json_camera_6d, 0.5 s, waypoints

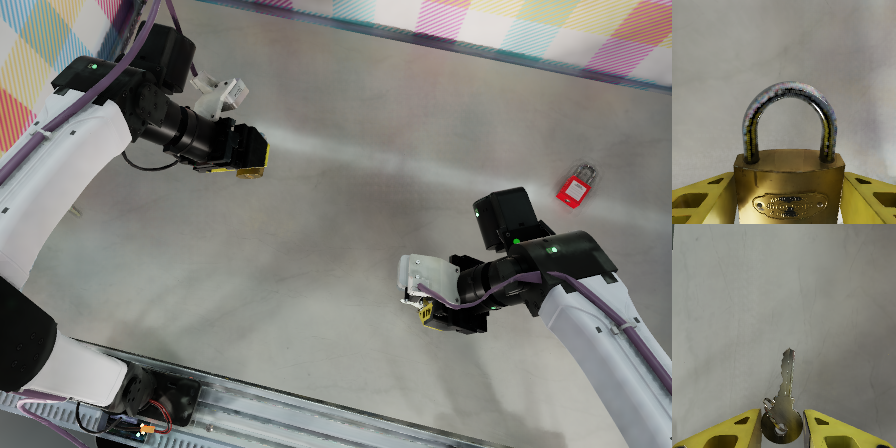R 134 119 630, -48 35 81, 12 -88 45, 19. L -131 -94 648, 55 21 81, 83 0 -56, 47. Camera 748, 1 -27 -96
{"right": {"position": [0.134, 0.119, 0.630], "rotation": [-0.868, -0.318, -0.381, 0.124, -0.882, 0.454], "gripper": 0.019}, "left": {"position": [-0.131, -0.094, 0.648], "rotation": [0.118, -0.978, 0.170, 0.826, 0.002, -0.564], "gripper": 0.047}}

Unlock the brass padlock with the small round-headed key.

{"right": {"position": [0.111, 0.118, 0.577], "rotation": [-0.664, -0.563, -0.492, 0.228, -0.779, 0.584], "gripper": 0.000}, "left": {"position": [-0.071, -0.060, 0.558], "rotation": [0.116, -0.986, 0.122, 0.570, -0.035, -0.821], "gripper": 0.003}}
